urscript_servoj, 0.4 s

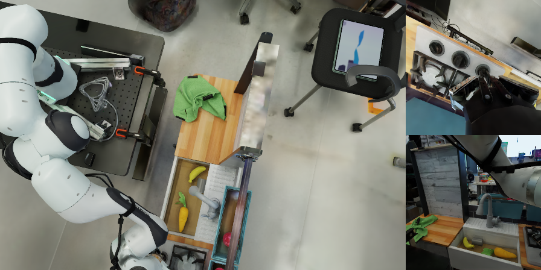R joints -51 83 12 -48 -16 134 -69, 553 -550 46, 6 -6 -100, -50 86 -8, 10. Camera 643 -250 1227, -5 19 -98, 96 26 0
servoj([-0.8919, 1.4443, 0.2157, -0.8307, -0.2815, 2.3412, -1.1983])
rq_move(226)

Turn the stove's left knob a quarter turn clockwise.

servoj([-0.8586, 1.4308, 0.1453, -0.8554, -0.1860, 2.3849, -0.9873])
rq_move(247)
